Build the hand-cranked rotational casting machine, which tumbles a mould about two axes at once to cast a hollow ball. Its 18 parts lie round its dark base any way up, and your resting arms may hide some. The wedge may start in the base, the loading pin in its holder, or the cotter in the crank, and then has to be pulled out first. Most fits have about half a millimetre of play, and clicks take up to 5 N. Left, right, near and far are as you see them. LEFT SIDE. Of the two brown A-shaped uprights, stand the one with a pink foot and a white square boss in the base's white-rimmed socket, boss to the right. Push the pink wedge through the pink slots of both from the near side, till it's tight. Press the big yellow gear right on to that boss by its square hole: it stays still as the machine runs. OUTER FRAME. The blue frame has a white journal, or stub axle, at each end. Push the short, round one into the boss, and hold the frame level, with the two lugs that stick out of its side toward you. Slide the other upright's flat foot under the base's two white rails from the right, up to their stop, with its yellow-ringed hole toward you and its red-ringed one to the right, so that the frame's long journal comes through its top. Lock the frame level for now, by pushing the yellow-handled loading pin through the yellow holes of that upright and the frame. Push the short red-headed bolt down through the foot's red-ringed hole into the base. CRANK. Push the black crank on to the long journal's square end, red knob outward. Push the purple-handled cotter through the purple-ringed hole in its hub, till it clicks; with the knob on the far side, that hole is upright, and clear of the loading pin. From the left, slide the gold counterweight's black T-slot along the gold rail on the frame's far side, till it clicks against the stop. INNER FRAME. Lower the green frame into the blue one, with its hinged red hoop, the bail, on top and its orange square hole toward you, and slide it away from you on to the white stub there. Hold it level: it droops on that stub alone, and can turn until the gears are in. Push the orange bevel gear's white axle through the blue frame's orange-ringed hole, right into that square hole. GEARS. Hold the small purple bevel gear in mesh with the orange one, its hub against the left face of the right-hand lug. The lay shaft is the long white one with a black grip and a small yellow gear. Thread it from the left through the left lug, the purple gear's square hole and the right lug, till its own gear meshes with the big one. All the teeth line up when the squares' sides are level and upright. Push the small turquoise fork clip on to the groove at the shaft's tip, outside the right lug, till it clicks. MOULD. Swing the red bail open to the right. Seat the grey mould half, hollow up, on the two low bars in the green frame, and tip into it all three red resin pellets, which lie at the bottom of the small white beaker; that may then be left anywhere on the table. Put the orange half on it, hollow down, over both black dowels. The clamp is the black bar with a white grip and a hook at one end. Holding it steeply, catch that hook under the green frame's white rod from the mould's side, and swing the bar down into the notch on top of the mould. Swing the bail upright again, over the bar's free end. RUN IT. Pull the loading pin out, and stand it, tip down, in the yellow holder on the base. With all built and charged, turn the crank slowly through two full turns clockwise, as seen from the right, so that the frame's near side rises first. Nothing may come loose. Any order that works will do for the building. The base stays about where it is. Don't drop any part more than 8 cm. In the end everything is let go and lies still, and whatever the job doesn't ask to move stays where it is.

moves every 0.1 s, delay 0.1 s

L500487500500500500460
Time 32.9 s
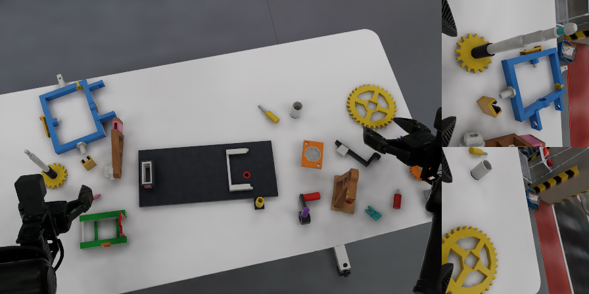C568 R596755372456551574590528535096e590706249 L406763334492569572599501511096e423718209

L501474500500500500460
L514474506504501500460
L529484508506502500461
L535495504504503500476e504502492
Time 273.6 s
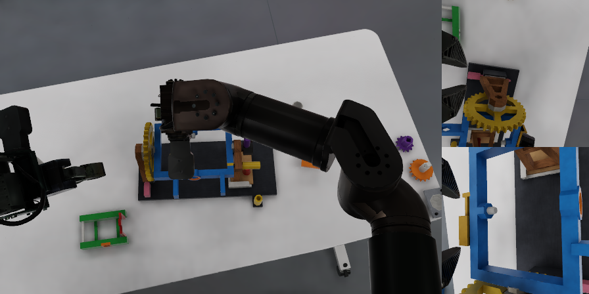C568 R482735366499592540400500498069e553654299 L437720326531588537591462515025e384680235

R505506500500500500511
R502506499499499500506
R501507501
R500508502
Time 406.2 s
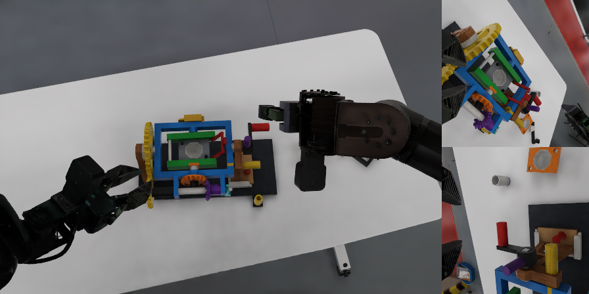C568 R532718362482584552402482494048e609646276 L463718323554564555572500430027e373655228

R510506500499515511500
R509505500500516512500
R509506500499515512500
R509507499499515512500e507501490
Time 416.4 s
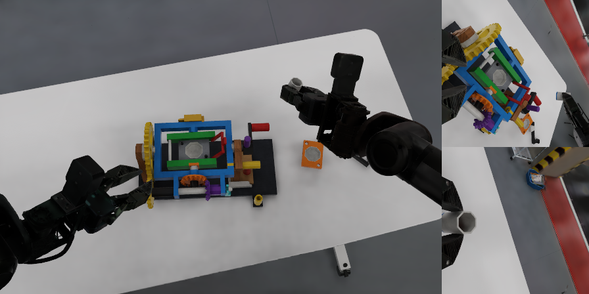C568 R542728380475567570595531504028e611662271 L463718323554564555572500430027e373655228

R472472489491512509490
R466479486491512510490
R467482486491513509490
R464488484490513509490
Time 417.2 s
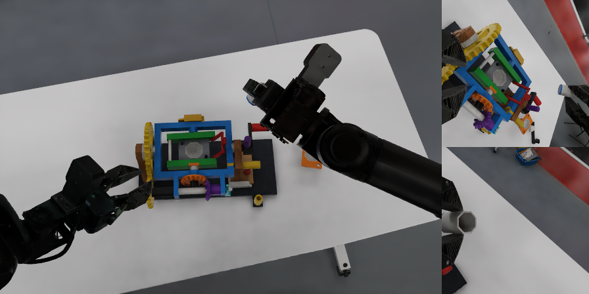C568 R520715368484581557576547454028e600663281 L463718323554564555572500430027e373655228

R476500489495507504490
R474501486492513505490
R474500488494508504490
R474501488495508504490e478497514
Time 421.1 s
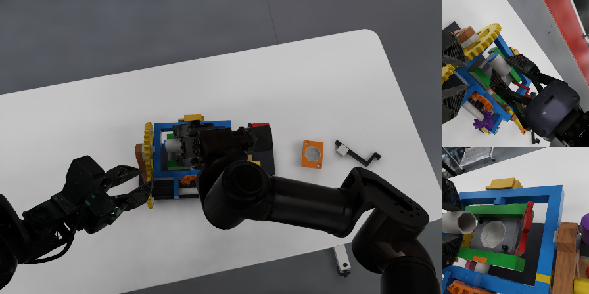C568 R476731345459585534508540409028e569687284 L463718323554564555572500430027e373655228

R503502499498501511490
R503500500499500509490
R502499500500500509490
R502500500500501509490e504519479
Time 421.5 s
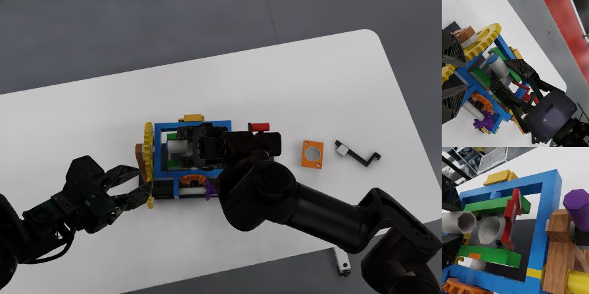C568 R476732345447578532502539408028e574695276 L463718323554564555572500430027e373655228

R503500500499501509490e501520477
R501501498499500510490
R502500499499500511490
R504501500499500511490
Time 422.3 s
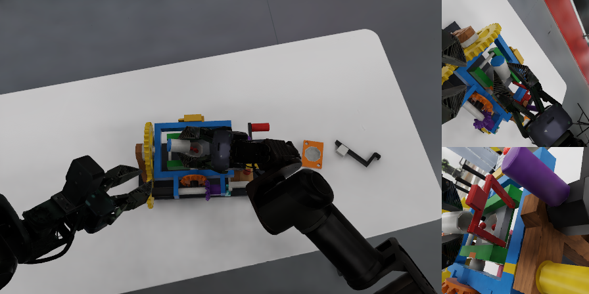C568 R477730345424558531491537407028e576708258 L463718323554564555572500430027e373655228

hold
hold
hold
hold
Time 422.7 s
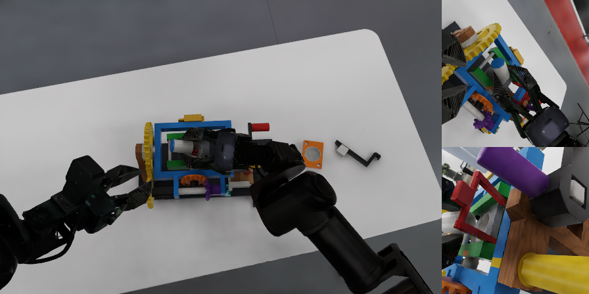C568 R478731345424557531489536407028e576709256 L463718323554564555572500430027e373655228

hold
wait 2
R500486500
R500472500
R513464508507497496490
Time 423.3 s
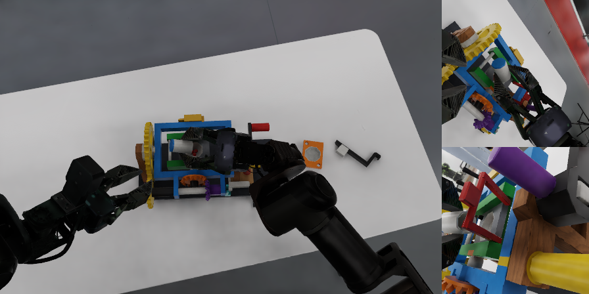C568 R478728345424557531489536407028e576708257 L463718323554564555572500430027e373655228

R526466515514495493490e511493505
R535479520517495491490e516494499
R533491517515495492490
R524501511508498494490
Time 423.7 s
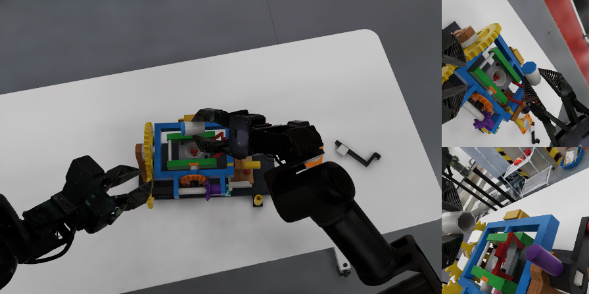C568 R487716350426556536500554416028e581705259 L463718323554564555572500430027e373655228

R523501511509498494490
R526500512513495492490
R533502516514495490490
R532502515514495490490
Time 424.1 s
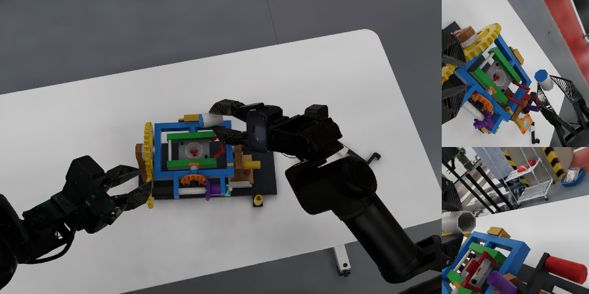C568 R496716355429556542510567426028e589701258 L463718323554564555572500430027e373655228

R530502514514495489490
R529502514514495489490
R527501514514495489490e523479502
R528501514514495488490e522478503
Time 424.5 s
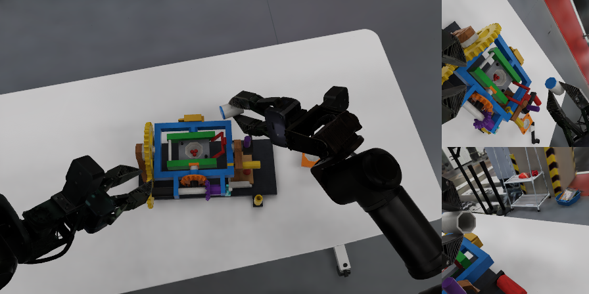C568 R507716361433556548526579444028e597695259 L463718323554564555572500430027e373655228

R527502513514495487490
R526502513513495488490
R525503512513494488490
R526504513513495487490
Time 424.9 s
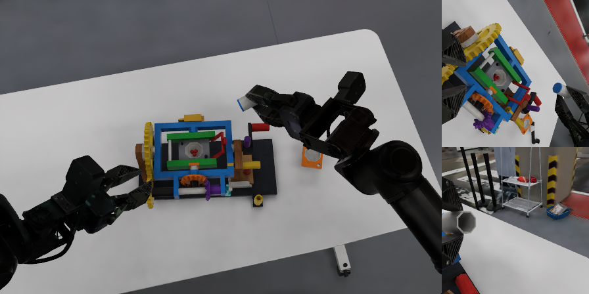C568 R517716366438556555543583464028e604688259 L463718323554564555572500430027e373655228

R526506512512495487490
R525506512512495487490
R525507512512495486490
R524509511512495487490e510484501
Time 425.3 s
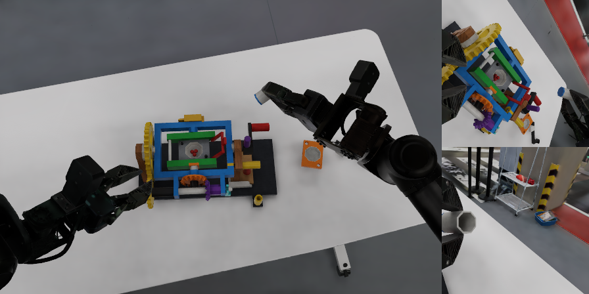C568 R527718371444555561560578485028e608683260 L463718323554564555572500430027e373655228

R523511511512495487490e509485501
R524515510511495485490
R521517509511495485490
R520518509511495486490
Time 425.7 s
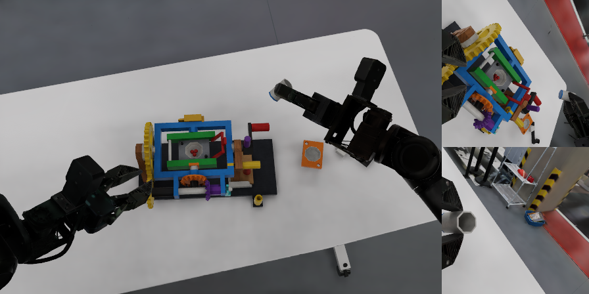C568 R535722376449554567575566504028e611679260 L463718323554564555572500430027e373655228

R517522508510496486490
R517524508510496485490
R513527505509495485490
R511530504509495485490
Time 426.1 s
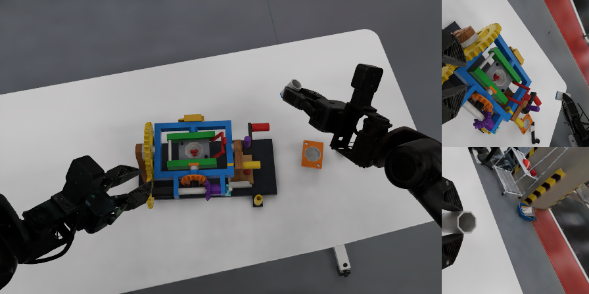C568 R542730380455552573586547519028e611679259 L463718323554564555572500430027e373655228

R509532503509496486490
R509535502508496485490e496505502
R508538501507496485490e494505504
R509537503508495485490
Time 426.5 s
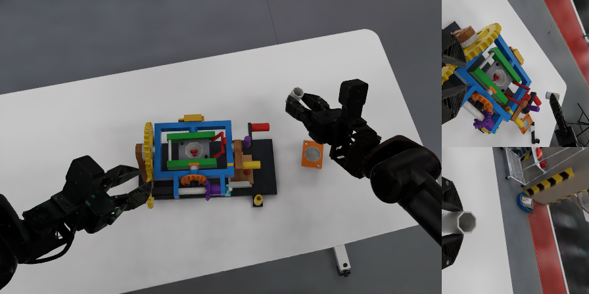C568 R546743382462551577592523530028e610681260 L463718323554564555572500430027e373655228

R506524502505497491490
R505523501502499494490
R505522503504499493490
R504525501503498494490
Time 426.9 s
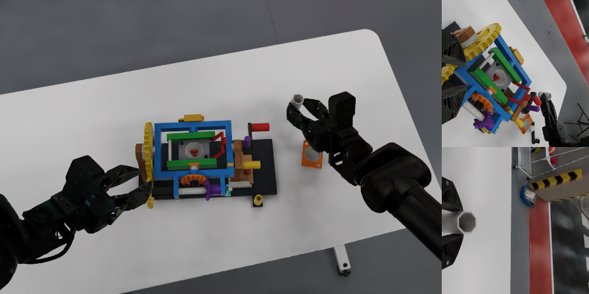C568 R549753383465549580593507536028e607685261 L463718323554564555572500430027e373655228

R503521500502498495490
R504517501501500496490
R502510501
R502507501
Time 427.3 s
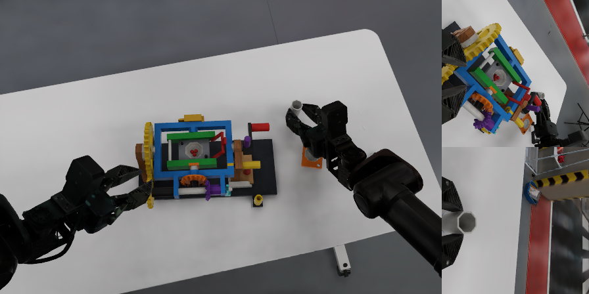C568 R549761384467549581593501537028e603688261 L463718323554564555572500430027e373655228

R502507501
R501508500
R500508499
R501508499
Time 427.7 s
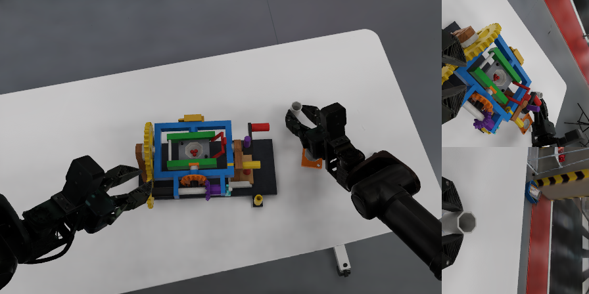C568 R550763384467549581593501537028e602689262 L463718323554564555572500430027e373655228

R501509499
R501506500
R501503500
hold
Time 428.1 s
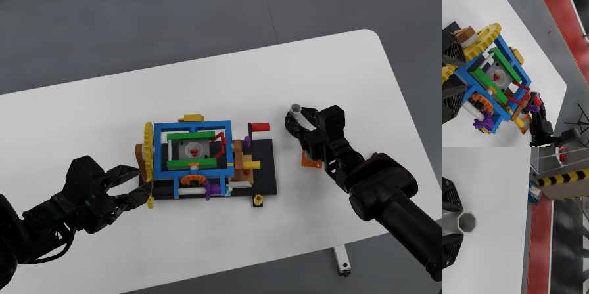C568 R550766384467549581593501537028e601690262 L463718323554564555572500430027e373655228

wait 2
R500502500501499499490
R500504500
R500505500
R500505500
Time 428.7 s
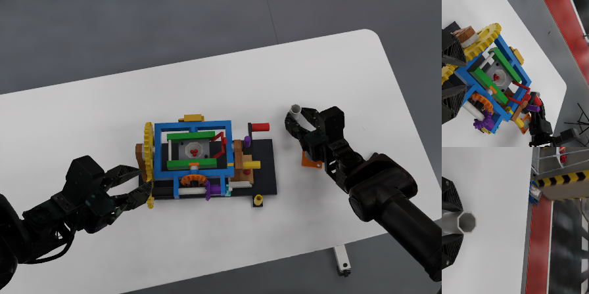C568 R550767384467549581592499538028e600691262 L463718323554564555572500430027e373655228

R500504500
R500505500
R500503499
R500500500
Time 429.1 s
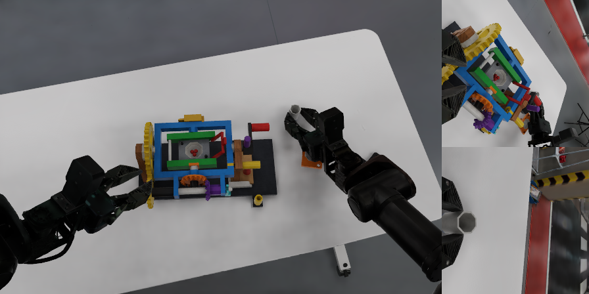C568 R550767384467548581592499538028e599692262 L463718323554564555572500430027e373655228

hold
hold
hold
hold
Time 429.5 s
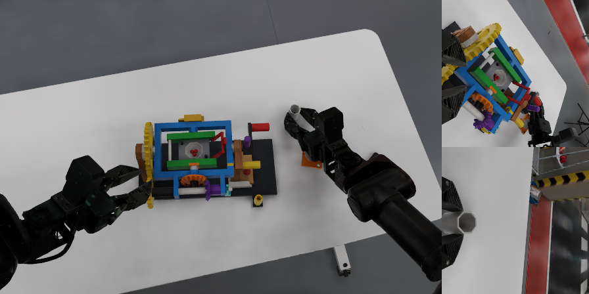C568 R549767384467548581592499538028e599692262 L463718323554564555572500430027e373655228

R501500500501500500518
R501500500501500500518
R500501500500500500515
R499501500500500500506
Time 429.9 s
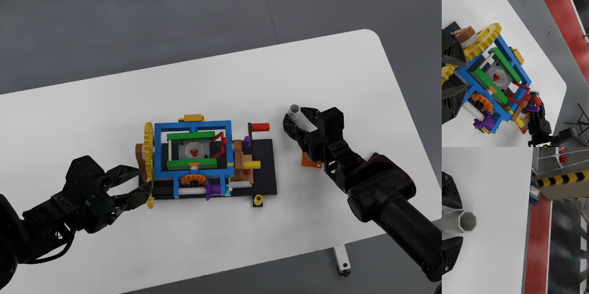C568 R550767384467548581592499538040e599692262 L463718323554564555572500430027e373655228

hold
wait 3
R502497495
R504494490
R507489484
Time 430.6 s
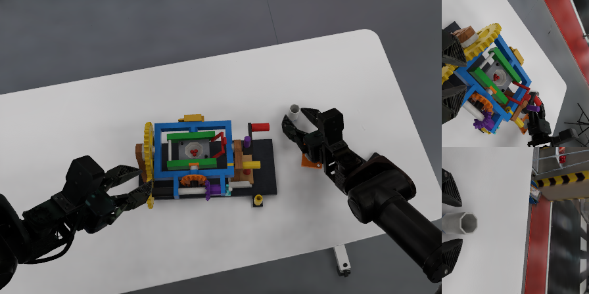C568 R550767383467548581592499538044e601691261 L463718323554564555572500430027e373655228

R508484480
R509483474500504500527
R509483469499507500527
R502488475499505501521
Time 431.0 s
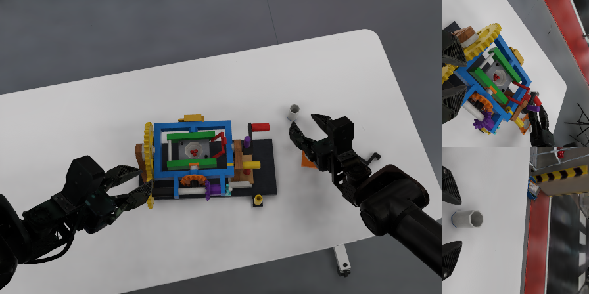C568 R554761375471548583594499534056e609686255 L463718323554564555572500430027e373655228

R502489475500509501508
R504488470499515500500
R499493475499510501500e509489496
R497498477500510501500e504494499
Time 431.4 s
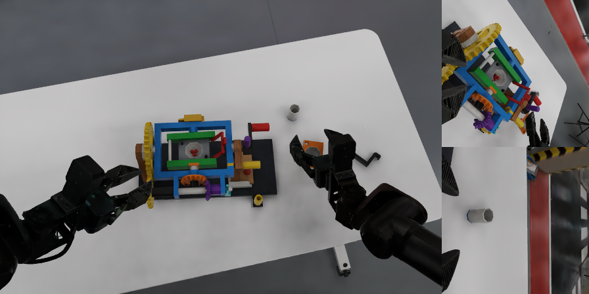C568 R556756364484548586598500518070e614682250 L463718323554564555572500430027e373655228

R503502475499514499500
R496503478498509501500
R497503482499508502500
R501502484500509501500
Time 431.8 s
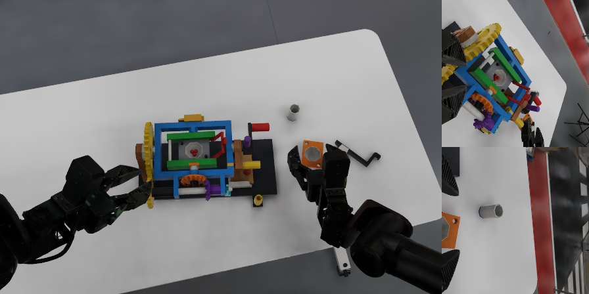C568 R558756356499549587600499502070e615682249 L463718323554564555572500430027e373655228

R498503484499507501500e497502503
R499503487499506500500e498500505
R499501491500504500500
R498500494500503500500
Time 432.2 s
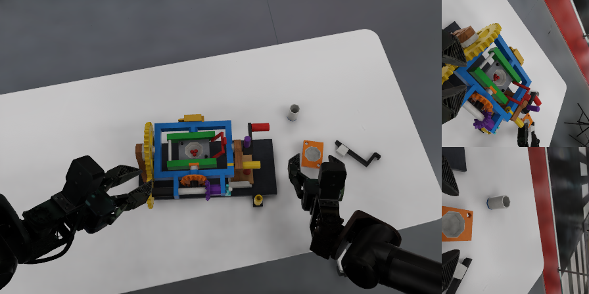C568 R559757351508549587600500491070e614683249 L463718323554564555572500430027e373655228

R499500494500503500500
R499501493500504500500
R500502491499504501500
R498502492499503501500e499500504
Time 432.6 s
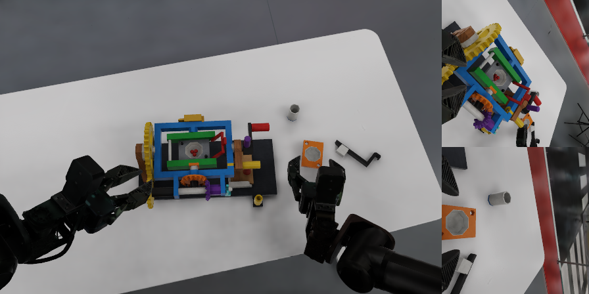C568 R559757348513549586599500485070e613685249 L463718323554564555572500430027e373655228

R499501496e499498505
hold
R501498501
hold
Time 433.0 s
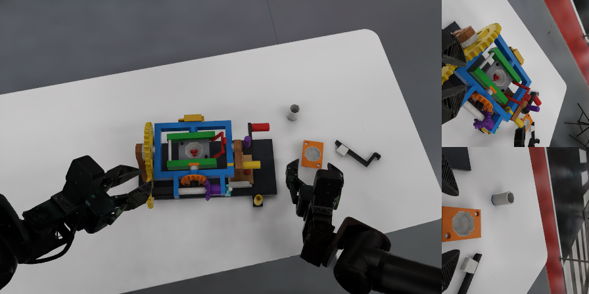C568 R558758347514550586599500484070e612685250 L463718323554564555572500430027e373655228

hold
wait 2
R502505509
R504510518
R504511521
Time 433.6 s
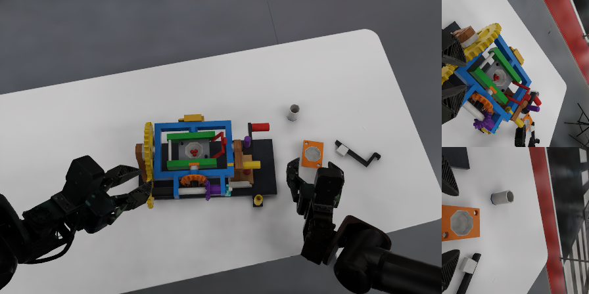C568 R559759349514550585599500484070e612685251 L463718323554564555572500430027e373655228

R504509519
R502507514
R502506512
R501505510
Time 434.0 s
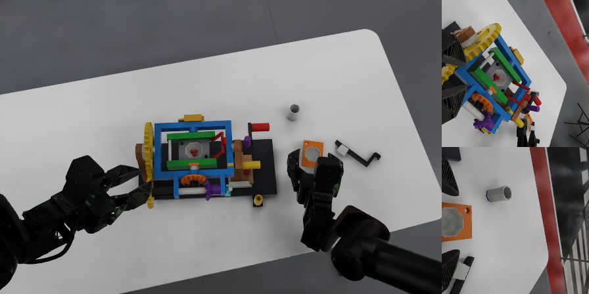C568 R560762355514550586599500483070e609688253 L463718323554564555572500430027e373655228

R501504507
R501503506
R501504507
R501504508
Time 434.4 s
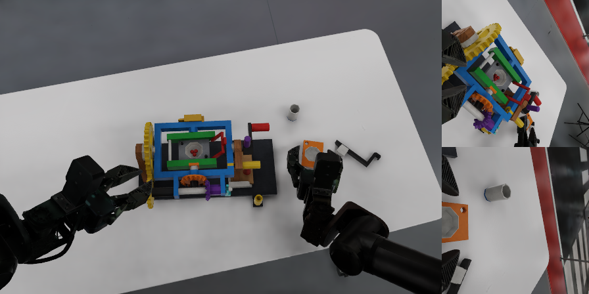C568 R561764358514550586599500483070e608689254 L463718323554564555572500430027e373655228

R500503506
R500502504
R500502504
R500502503
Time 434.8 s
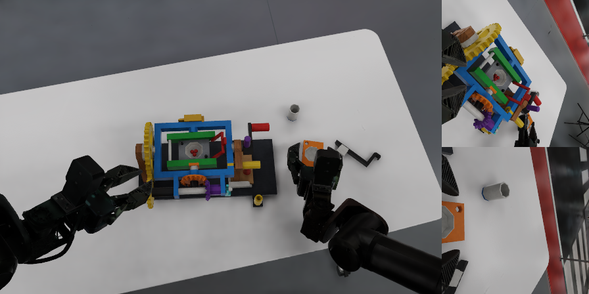C568 R561765360515550586599500483070e607689254 L463718323554564555572500430027e373655228

R500501502
R499501501500500500467
R499500501500500500467
R499500500500500500474
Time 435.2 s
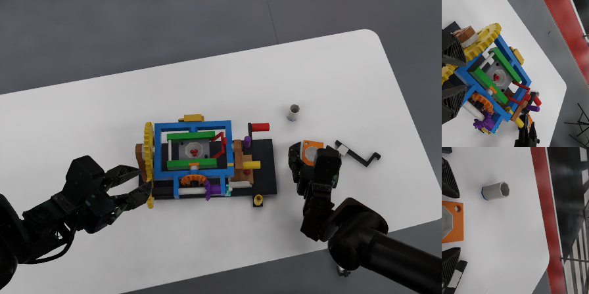C568 R561765361515550586599500483057e606689255 L463718323554564555572500430027e373655228

R500500500500500500488
R500500500500500500488
R500500500500500500488
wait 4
R500487500 L500498497504503499508
R500473500 L500495494508506499508
R497462501500499503490 L500498490508507498506
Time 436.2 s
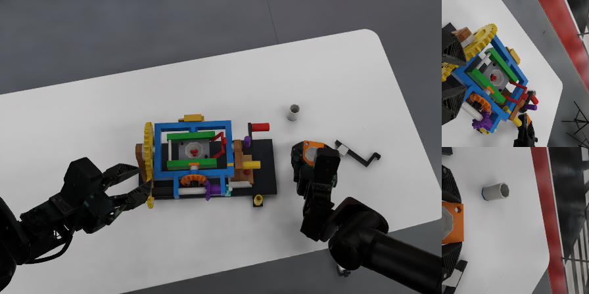C568 R561763360515550585599500483050e608688255 L463717323556561557569503428030e372655226

R494461500499498506490 L501498490508508497500
R494460500499498507490 L499499490509507498500
R496474501500499505490 L499501494505504499500
R495474500500498506490 L501501493505504499500
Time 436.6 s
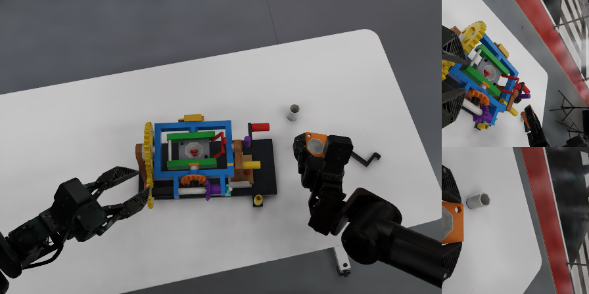C568 R559749360509553584599507485050e614679254 L463715320563552558562511422034e370655219

R492471496497497509490e514472501 L501497495509506498500
R493461499498497509490e515467500 L499500493509506497500
R496472501500498505490 L498503496505503499500
R495475499499498507490 L498503495505503499500
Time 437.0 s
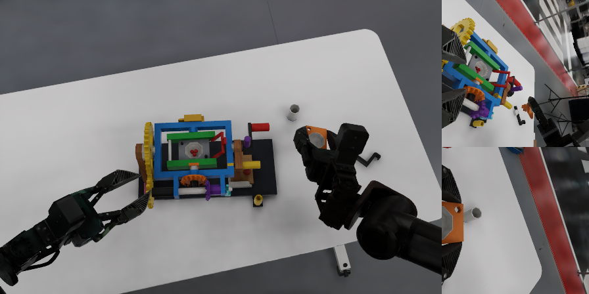C568 R557738359501556583598517487050e619670254 L464714318569543558556519420034e370656215

R492471497496498511490 L500498495510505498500
R493461500497498511490 L497501494510505498500
R490461499497497511490 L498502493510505498500
R487463497496497512490 L498501494511505498500
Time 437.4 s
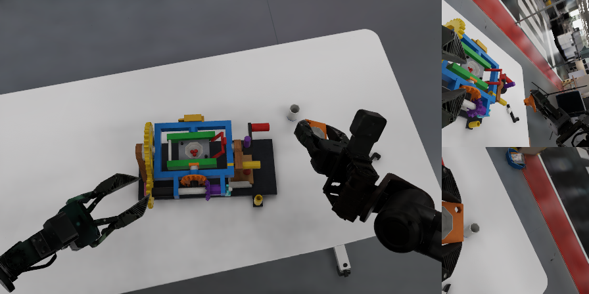C568 R553727357489561578594531489050e622661252 L464712316574533559551530419034e370657213

R489468498497498510490 L498502495509504498500
R486470496496498510490 L498501496510504498500
R481471493494497512490 L499499495513505498500
R484474496496498509490 L498501495510504498500
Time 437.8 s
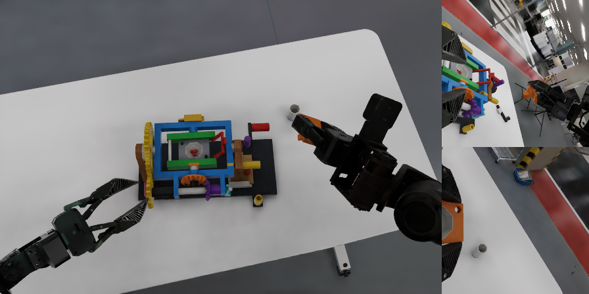C568 R547716354476565572588545488050e625654250 L464710314579521558546542422034e370659213

R482478495496498509490 L498501495510503498500
R474480490493497512490 L499499495514503497500
R480483494495498509490 L499501496510503498500
R478485494495498509490 L499502496509502498500
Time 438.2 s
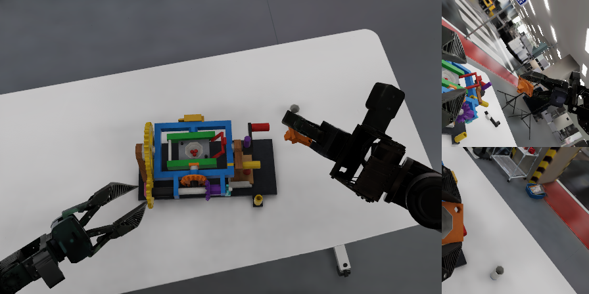C568 R538708351464567565581557486050e625651251 L464709312582508556544554428034e371663216

R471488489492498512490 L499497495514502497500
R477490492495498509490e498497506 L500500495511502498500
R476493492494498508490e497498508 L499499496510502498500
R471495489491498510490 L500495494513502497500
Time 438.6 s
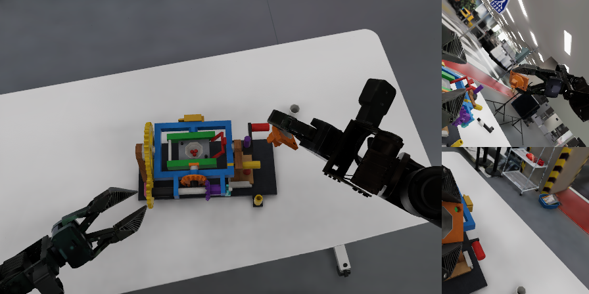C568 R528704346453567557573566482050e624652253 L464708309584496554543564437034e373667219

R475495491494498509490 L500498496511501498500e505514503
R475499490493498508490 L504497499510501498500e506515504
R469501488491498510490 L508494501512500497500
R472500490492498509490 L509495501510501497500
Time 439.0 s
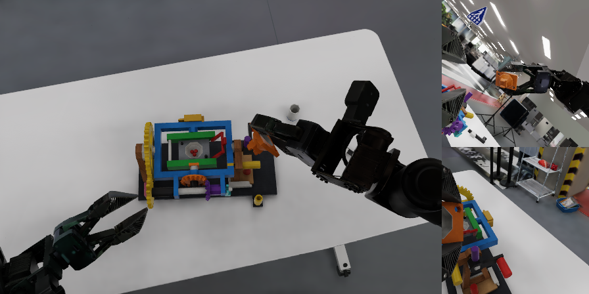C568 R517703341443567547565572476050e622654256 L465706308585484550544573448034e375672221

R474500490492499508490 L510497504504501498500
R470501488491498508490 L512497508
R469502487491498508490 L513496508
R470503488491498507490 L508496504
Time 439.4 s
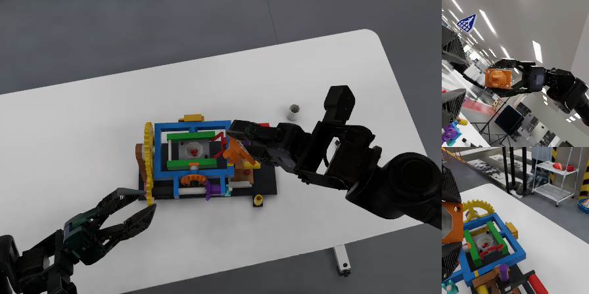C568 R505702336433565537556576468050e618659261 L469706310585480549545575452034e377675224

R468504487491498507490 L502498501
R466504486491498507490 L500499501
R479504491494499504490
R482506492495499503490
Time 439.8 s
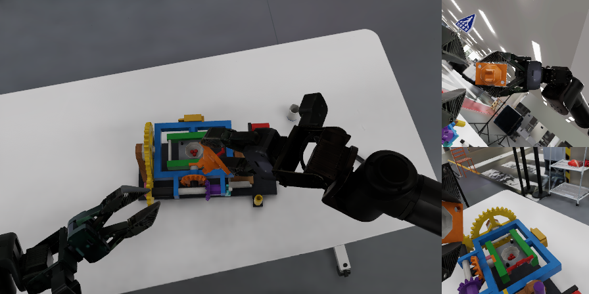C568 R492703331426562528550577461050e614664266 L470705310585480549545575452034e378676225

R480508492494499503490
R478509489494498503490
R483508492496499503490
R487507494496500502490
